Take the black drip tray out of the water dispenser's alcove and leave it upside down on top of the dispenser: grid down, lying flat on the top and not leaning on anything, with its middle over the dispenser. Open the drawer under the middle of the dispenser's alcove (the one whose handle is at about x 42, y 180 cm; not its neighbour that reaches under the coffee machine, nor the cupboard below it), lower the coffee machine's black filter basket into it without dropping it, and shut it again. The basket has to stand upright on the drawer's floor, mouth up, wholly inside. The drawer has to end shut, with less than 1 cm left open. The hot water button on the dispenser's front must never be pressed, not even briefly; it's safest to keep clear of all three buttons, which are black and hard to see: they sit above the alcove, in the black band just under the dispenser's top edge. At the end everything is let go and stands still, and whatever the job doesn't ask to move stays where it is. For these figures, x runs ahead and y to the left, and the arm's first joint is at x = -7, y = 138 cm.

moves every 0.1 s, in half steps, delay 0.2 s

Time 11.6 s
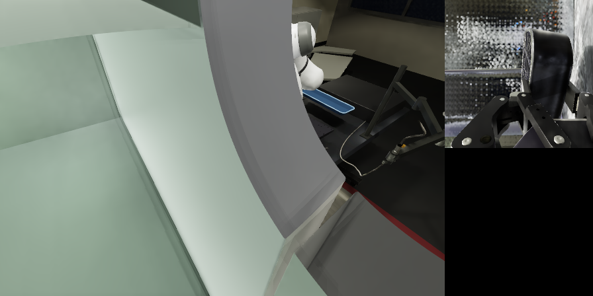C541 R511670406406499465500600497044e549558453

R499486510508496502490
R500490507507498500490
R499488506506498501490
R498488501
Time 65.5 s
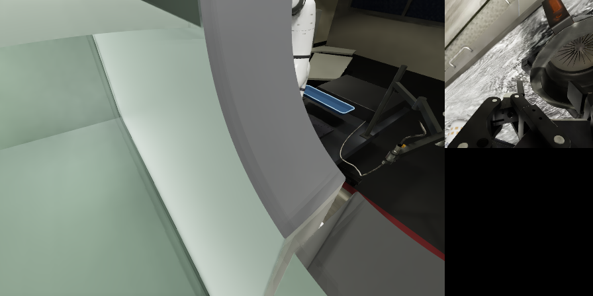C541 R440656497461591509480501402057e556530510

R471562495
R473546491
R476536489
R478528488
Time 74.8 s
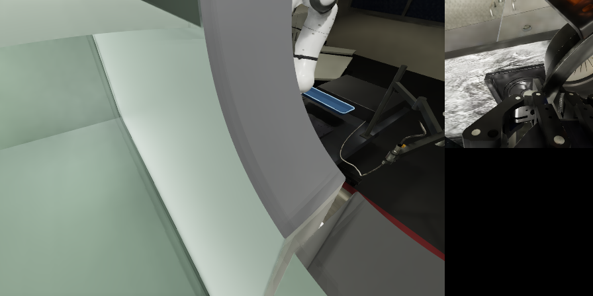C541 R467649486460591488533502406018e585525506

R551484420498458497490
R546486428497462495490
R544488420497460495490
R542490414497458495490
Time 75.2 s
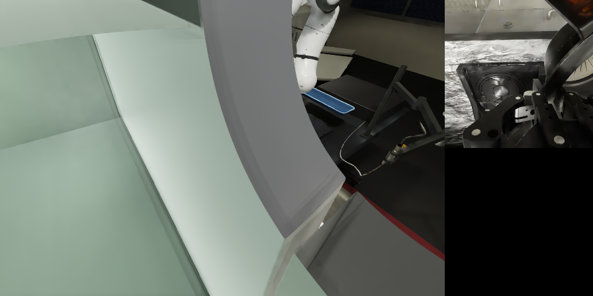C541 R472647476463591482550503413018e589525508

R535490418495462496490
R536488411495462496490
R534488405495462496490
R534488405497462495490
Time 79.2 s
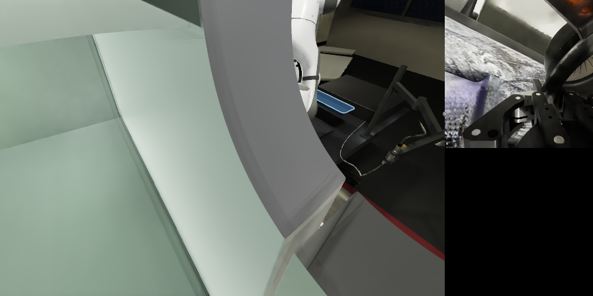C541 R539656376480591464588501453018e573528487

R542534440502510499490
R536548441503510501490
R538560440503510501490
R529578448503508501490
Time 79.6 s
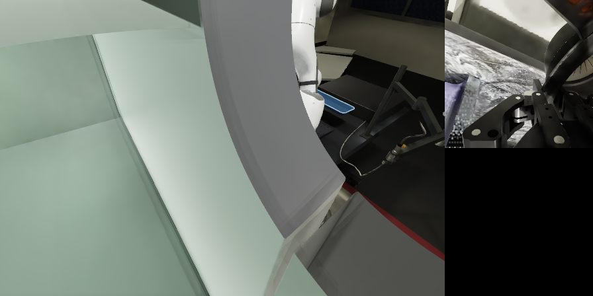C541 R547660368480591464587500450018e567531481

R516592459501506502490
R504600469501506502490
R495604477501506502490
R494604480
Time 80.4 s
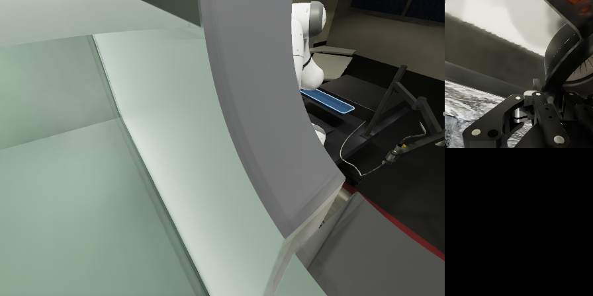C541 R551685364479592467585501447018e556545463

R502566477
R503562479
R501560480
R503544482
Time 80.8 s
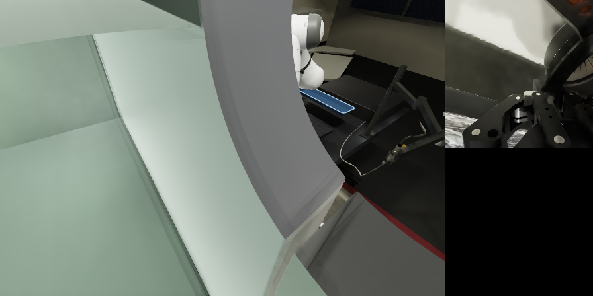C541 R551696363479592468585501447018e554552456

R503538482
R503532482
R502528485
R503526486
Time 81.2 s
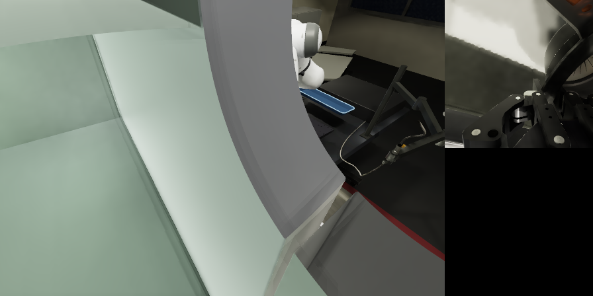C541 R551704363479592468585501447018e552557452

R503524486
R503522486
R503520486
R501520487
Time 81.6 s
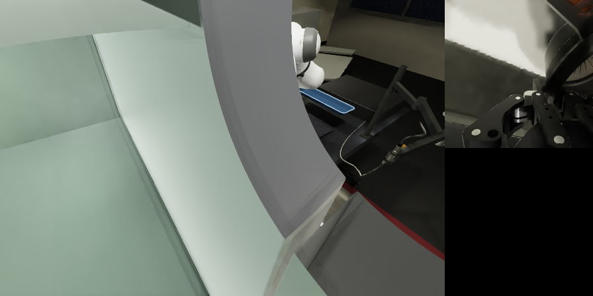C541 R551708362479592467585501447018e551560450

R501516487
R501510487
R502504489
R502500489
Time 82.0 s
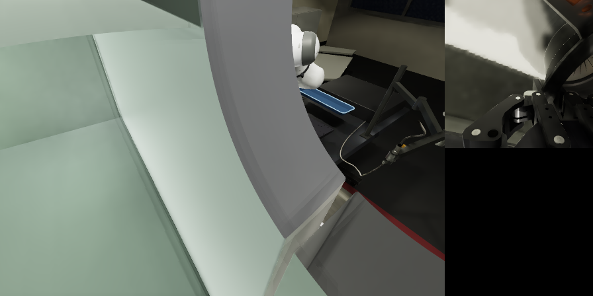C541 R551710362479592467585500447018e551562449

R502498489
R502498489
R504498491
R501500494
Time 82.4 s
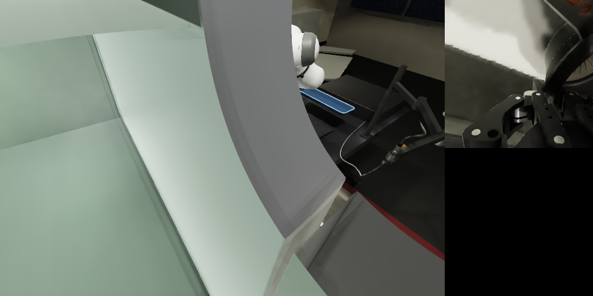C541 R551711362479592467585500447018e551562448

hold
hold
R497502502
hold
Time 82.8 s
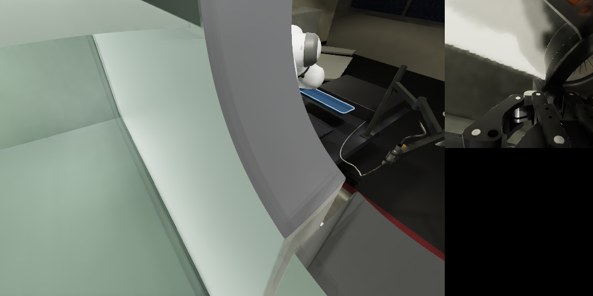C541 R552710360478591466585500447018e552562448

hold
R498506501
R498512501
R498514501
R500518500
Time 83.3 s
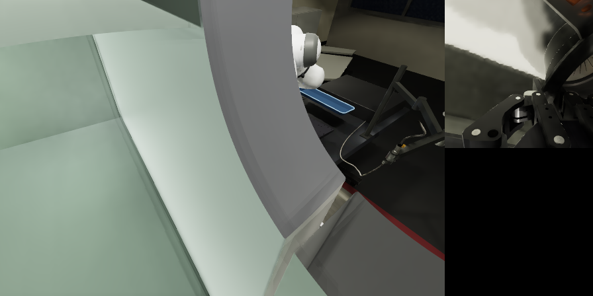C541 R552711361478591466585500447018e552563448

R499520498
R499518498
R499518498
R499518498
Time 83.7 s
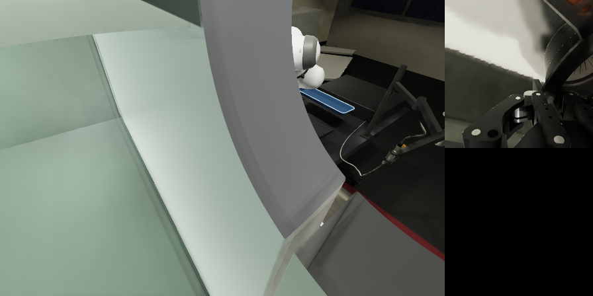C541 R552713361478592466585500447018e551564447

R499516498
R500500500
R500500500
hold
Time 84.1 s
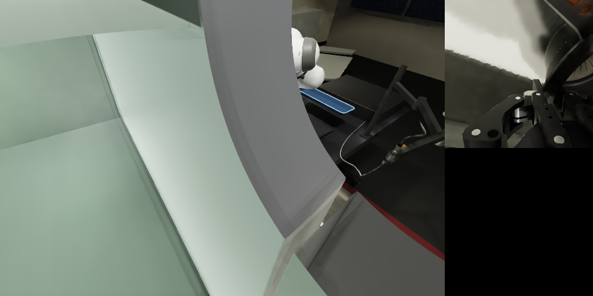C541 R551715360478591466584500446018e551566446

hold
R501506502
R501512502
R501516502
R501522502
R501528502
R501532502
R502530503
R503528505
R503526508
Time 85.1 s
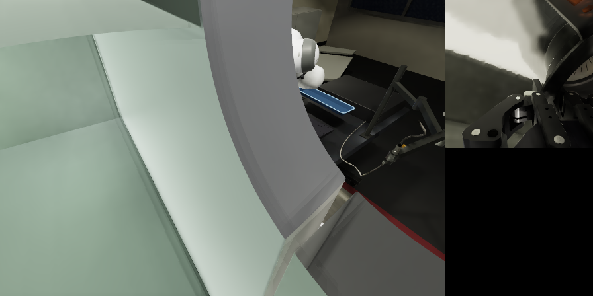C541 R551715360478591465584500446018e551566446

R503524508
R503522508
R503522508
R503518508
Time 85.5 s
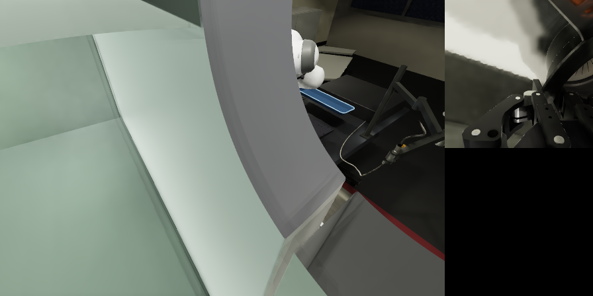C541 R551716359478591465584500446018e550567445

R503514508
R503510505
R502508506
R502506506
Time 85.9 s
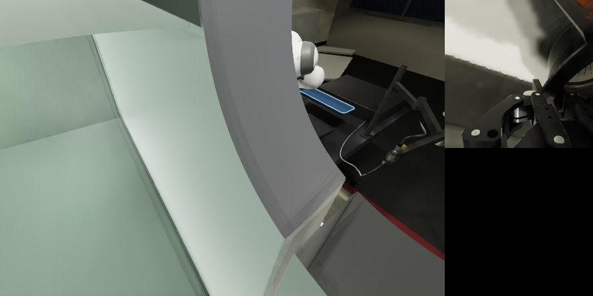C541 R551718360478591465584500446019e550568445

R502506506
R502506506500498500534
R502506506500498500534
R503506505500500500534
R503498501500500500525
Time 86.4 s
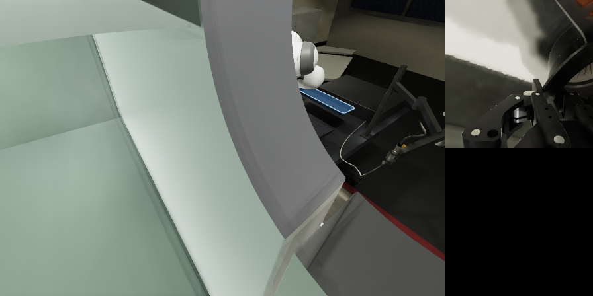C541 R551718360478591465584500446023e550569445

R498488494498500501516
R497484492498500501507
R498484494
R500488500
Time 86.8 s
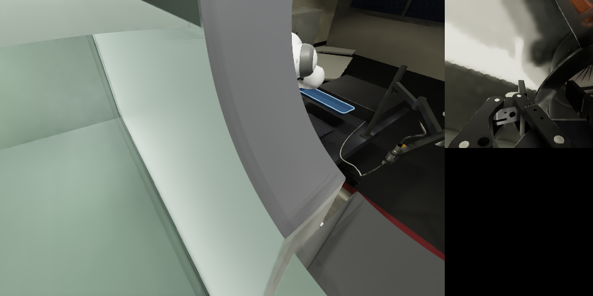C541 R551720361478592466585500447053e550570444

R499490503
R500492504
R500494507
R501496509
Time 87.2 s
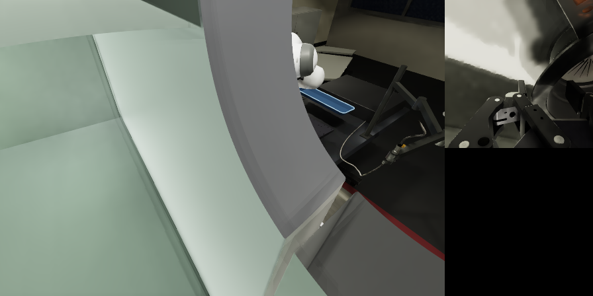C541 R551719360478591465585500447053e550570444

R502498511
R508470512
R510442512
R520398516
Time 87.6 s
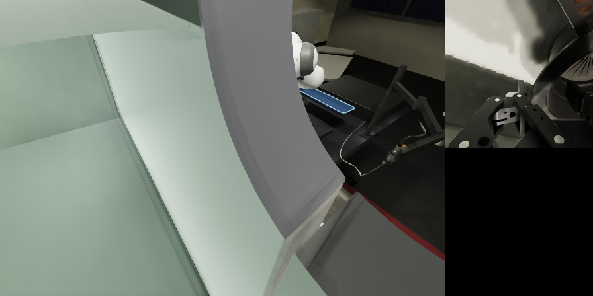C541 R551718360478591465585500447053e550568445

R530364521
R554352537502502499500
R575354554
R558398550
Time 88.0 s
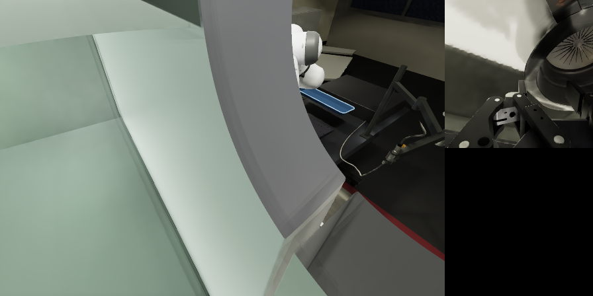C541 R554706360478591466584500446053e554560449

R534440542
R507476526
R494496513
R493504504
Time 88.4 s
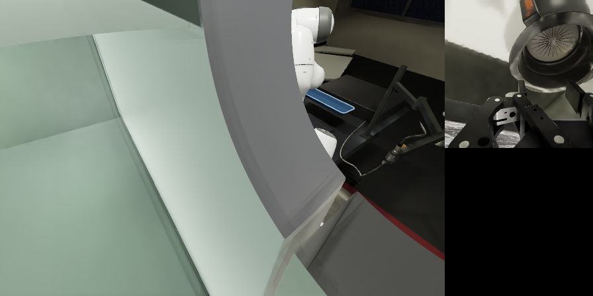C541 R563691366478591465584499445053e561546458

R492504498
R493502497
R495502496
R497502495
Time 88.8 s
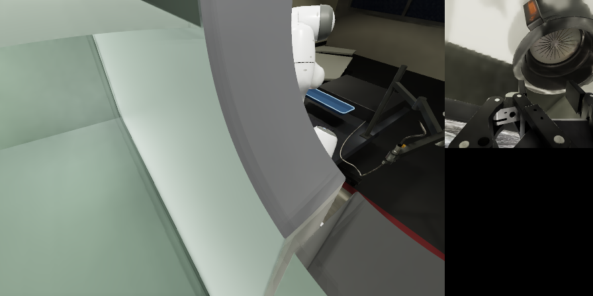C541 R563691367478591466584500445053e562545459

R501502494
R503502493
R503502493
R503502493
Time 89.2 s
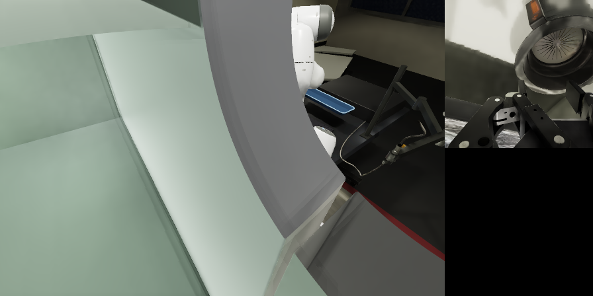C541 R562691367477592467584501445053e561545459

R503502493
R503502493
R503502493
R504502495
R503502498
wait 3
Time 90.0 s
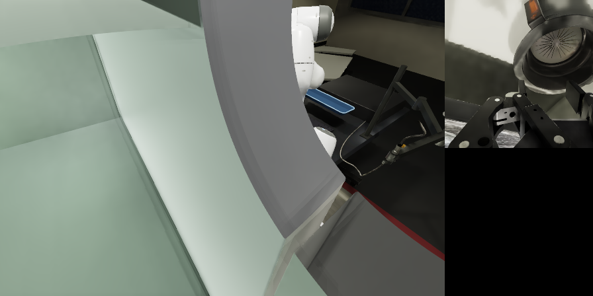C541 R563691367478592467584500445053e561546459

hold
R525488513500502500460
R549478528502504499460
R570468543502506499460
R578468562504508502460
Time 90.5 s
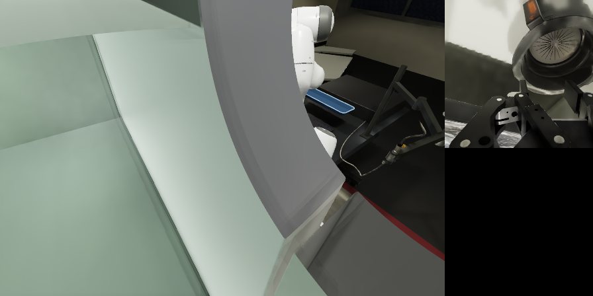C541 R564691367479592466584500445044e562545459

R576470575503510505470
R573472581502512506480
R551476569502510506490
R547478570500512507500
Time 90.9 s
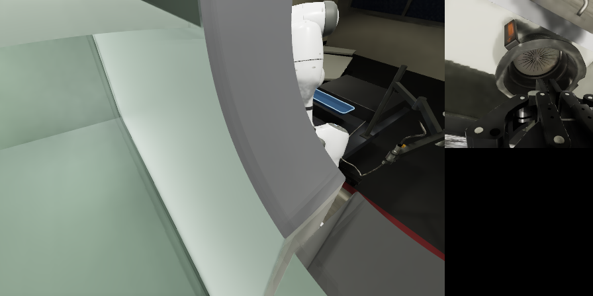C541 R577689371481593468584498445006e565543461

R550480570500512507500
R557482575502512506500
R548482564502510506500
R545496564500510507500
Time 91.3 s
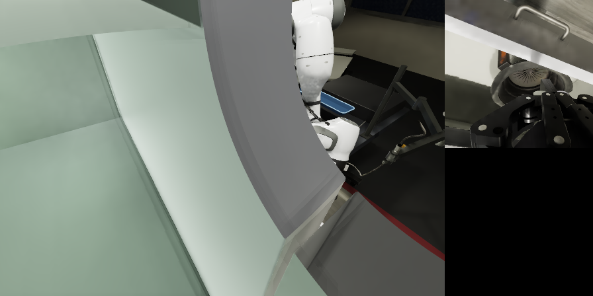C541 R587688379480593469582499443000e571540463

R544512562499512506500
R549526566499512506500
R534522549497508507500
R519542533496506505500
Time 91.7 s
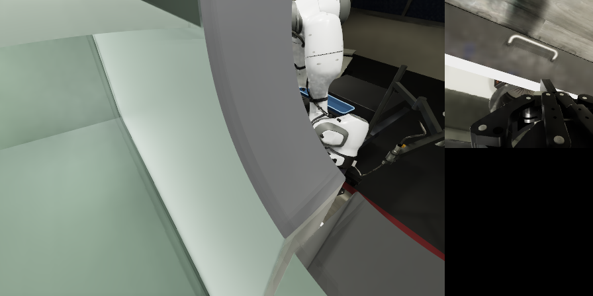C541 R597690386479594472581500441000e575538464

R502564518496504505500
R495588510497504502500
R493582504
R495588496
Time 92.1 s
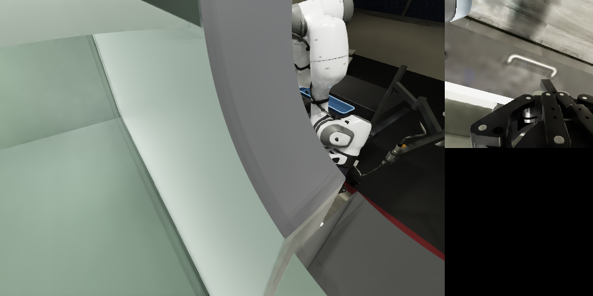C541 R601695392477593472580501440000e576540461

R495592489
R496590486
R497596488
R500602488
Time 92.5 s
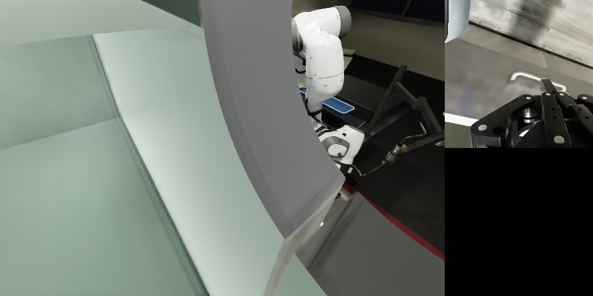C541 R600707393477593472580502440000e573548452

R501584490
R501572490
R498560489
R489538483494502502500
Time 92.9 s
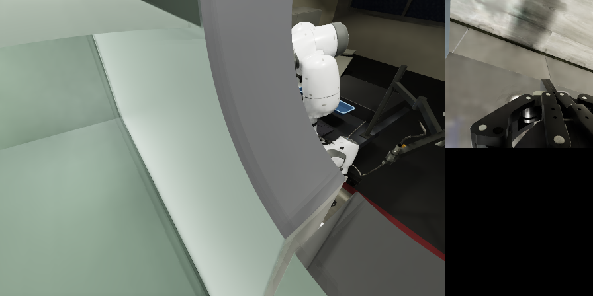C541 R600720393477594473579502439000e571558444

R481524481495502503500
R470510476495502503500
R463500472495502503500
R453494468
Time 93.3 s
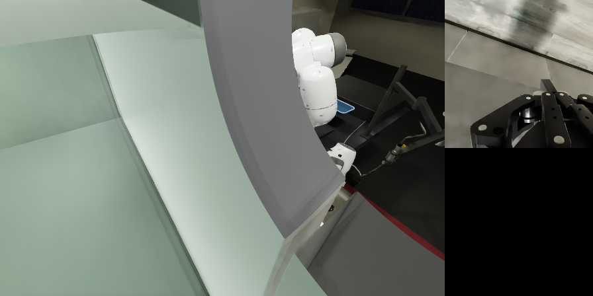C541 R599726392477594473579502439000e570564440

R445494466
R432494460
R414492451
R414492451
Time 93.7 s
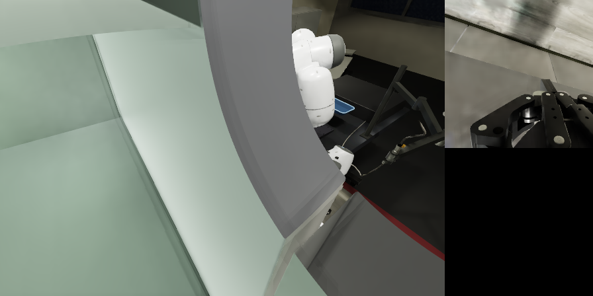C541 R594726388476593473578502438000e569564440

R402492444
R398492441
R404492443
R400492440
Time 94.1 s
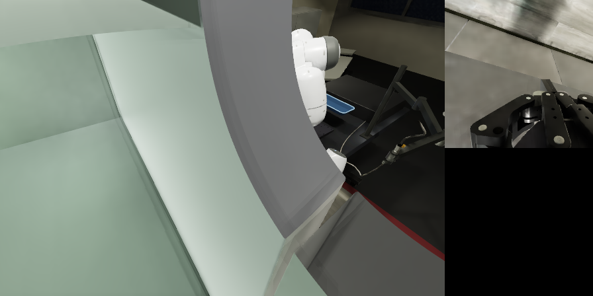C541 R585726383477593473578501438000e565565440

R397492440
R404492443
R400492440
R399492439
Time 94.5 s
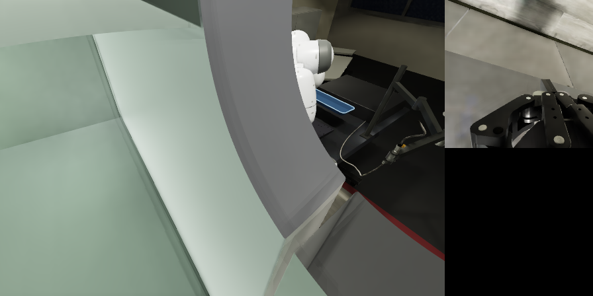C541 R574726375477593472579501438000e560567441

R404494443
R400494440e461524506
R401494442e461524506
R405494444
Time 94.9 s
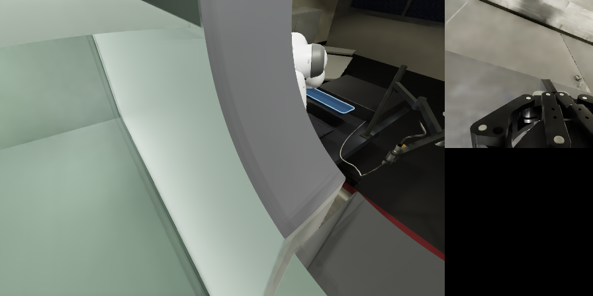C541 R562725368477593472579501438000e556570441

R425494458
R435494461
R443496467
R450496470
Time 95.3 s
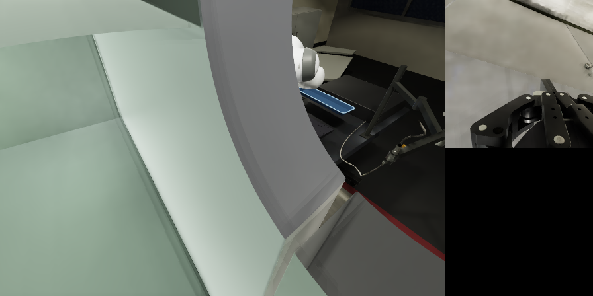C541 R552725362476593472579501438000e551573442

R454496472
R458496475
R462496477
R465496479
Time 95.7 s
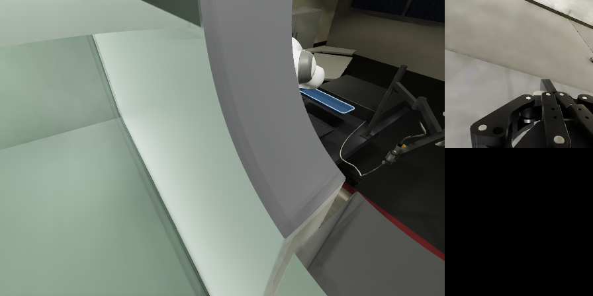C541 R546725359476593472579502438000e549575442

R465496479
R467496481
R469496482
R473496484
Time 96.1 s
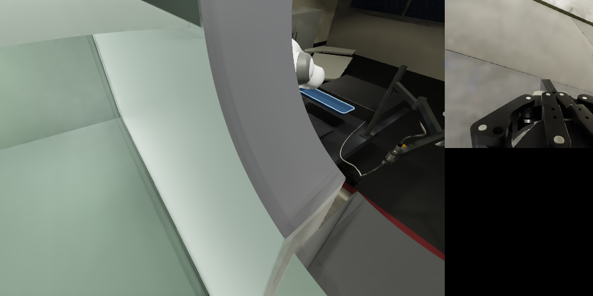C541 R544725357476593472579502438000e548576442

R474496486
R474494486
R474494486
R473492487
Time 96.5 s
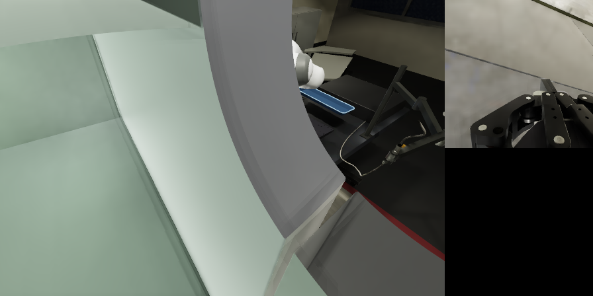C541 R543726357477593473579501438000e548576442

R473492487
R474492488
R474492488
R493482500
R513472513
R534442528497500502540
R557410542497500502540
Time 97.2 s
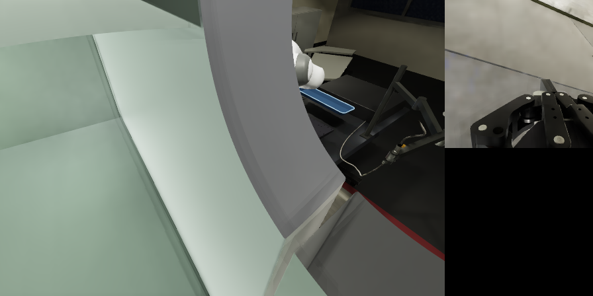C541 R543726357477593472579501438000e548576442

R565376553498502504540
R560354561497502507540
R553344568499504506540
R545342574500506507540
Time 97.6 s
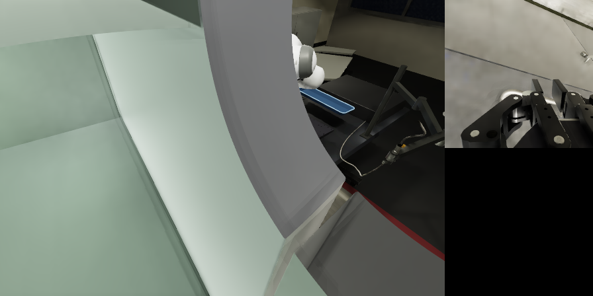C541 R550717357479593470580499440026e550569445

R531384570502506506540
R518428565504504507539
R506468558506504506530
R502492548508502505521
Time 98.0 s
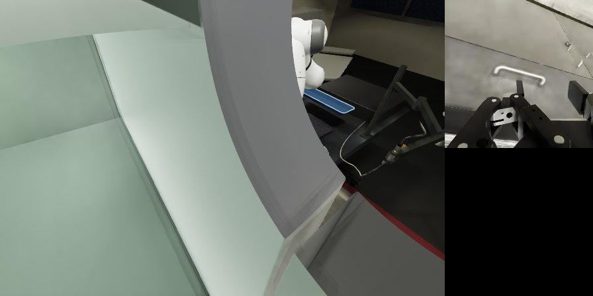C541 R556697359478592467579497439062e556554453

R501500539507502503512
R500498533505502504500
R500494526
R499490517
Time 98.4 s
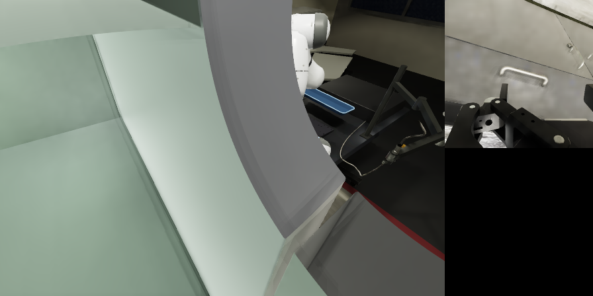C541 R557695363477592469579499438088e558550455

R498490508
R499494503
hold
R502502496
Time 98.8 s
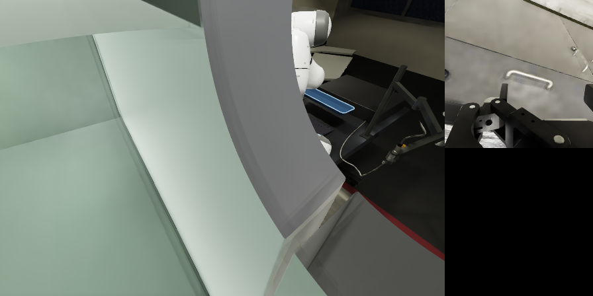C541 R556695366475592470579501438088e559548457

R502504496
R502504496
R502504496
R502504496
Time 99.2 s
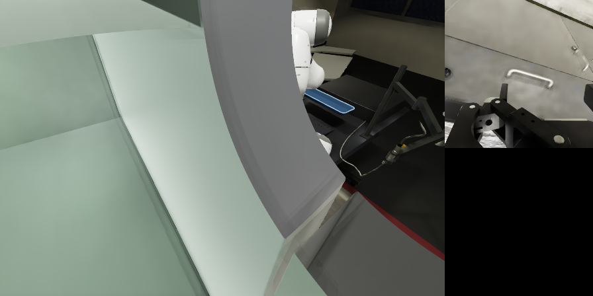C541 R556694367475592470579501438088e559548457

R502504496
R502504496
R502504496
R501504497
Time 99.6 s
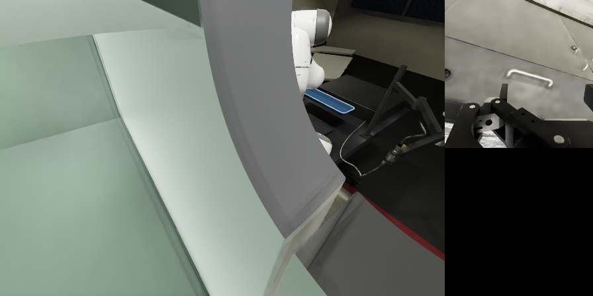C541 R556694367475592470578501438088e559548457

R500504496
R500504496
R500504496
R500502496
R498500494
R498500494
R498500494
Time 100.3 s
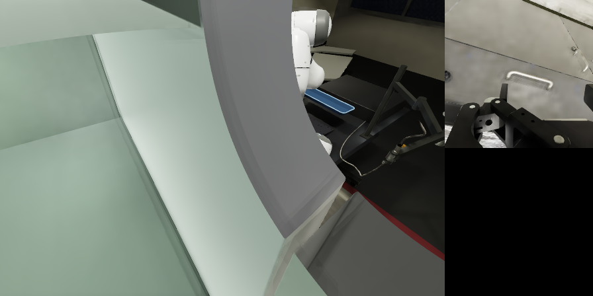C541 R557695367475592470578501438088e559548457

hold
hold
hold
hold
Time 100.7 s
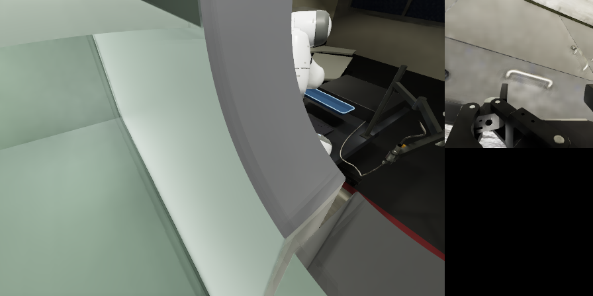C541 R556695366475592470578501437088e559548457

hold
hold
hold
hold
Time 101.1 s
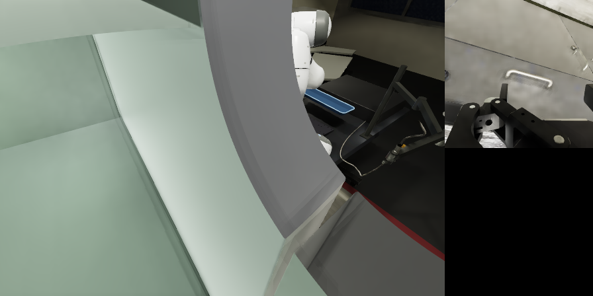C541 R556695366475592470578501438088e559549457

hold
hold
hold
hold
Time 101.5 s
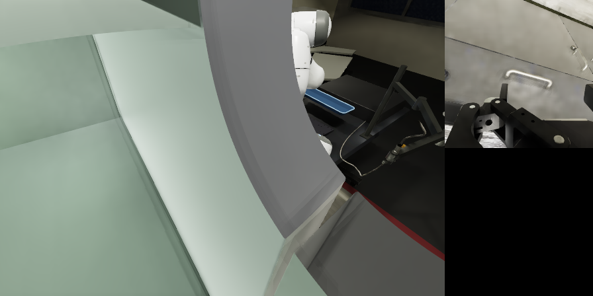C541 R557695366475592470578501438088e559549457

hold
hold
hold
